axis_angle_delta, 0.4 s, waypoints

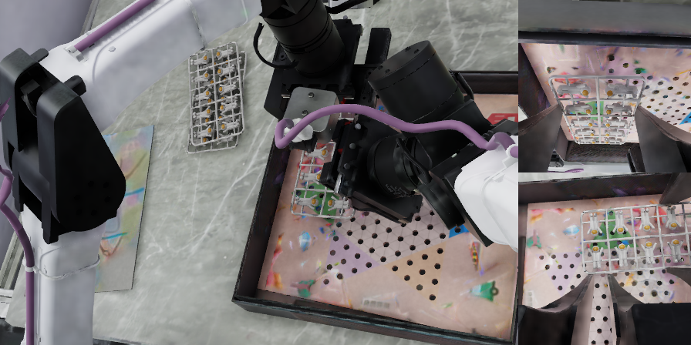R 268 29 70, 7 84 -54, 100 -9 0, 16. L 360 74 53, 0 1 -100, -4 -100 -1, 76. Camera 2 -200 718, 36 44 -82, 21 -90 -39

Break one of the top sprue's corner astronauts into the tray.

right position: 0.3 0.9 1.0; rotation: 0.69 -0.51 0.51 2.9; gripper: 1.6
left position: -0.1 -0.1 -0.4; rotation: -0.47 0.57 -0.67 1.3; gripper: 3.6
